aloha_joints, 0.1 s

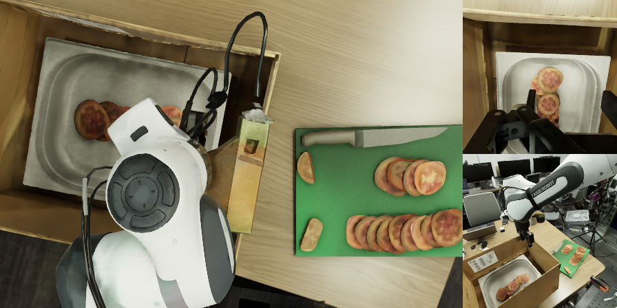R joints -17 7 36 -116 -8 120 -67, 534 170 324, -2 -4 -100, -100 1 2, 68. Camera 670 83 1256, -13 4 -99, 15 -99 -6
[-0.289, 0.128, 0.630, -2.032, -0.136, 2.098, -1.169, 0.81]

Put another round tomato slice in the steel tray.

[-0.417, 0.023, 0.557, -2.152, 0.056, 2.159, -1.586, 0.82]
